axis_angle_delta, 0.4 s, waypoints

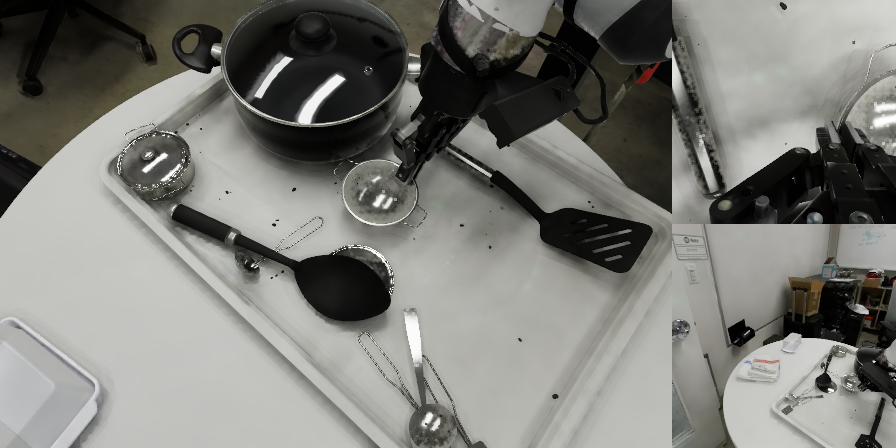R 529 -16 52, 35 -2 -94, 93 -6 35, 8. Camera 809 165 536, -30 -34 -89, -74 67 -1

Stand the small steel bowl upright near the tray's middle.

position: 0.4 -0.2 -0.5; rotation: 0.52 -0.72 -0.46 0.3; gripper: 0.0
